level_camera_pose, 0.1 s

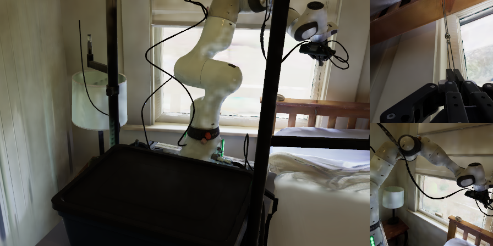R 671 566 1984, 33 85 41, -84 7 53, 6. Camera 872, 1 41 91, 100 -3 0
R668641746533585541416507553006

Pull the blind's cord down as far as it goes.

R667645746533585541416507553000
